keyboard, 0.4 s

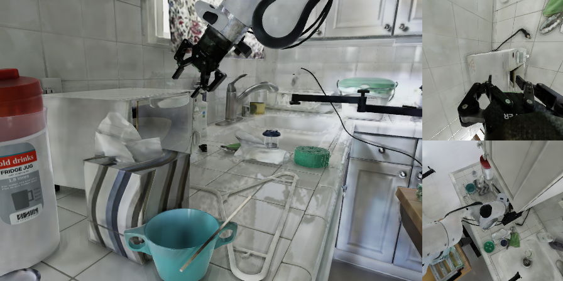R -69 39 758, -57 77 28, 70 64 -32, 66. Camera 257, 0 24 97, 100 -2 0

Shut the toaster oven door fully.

> a3 x1
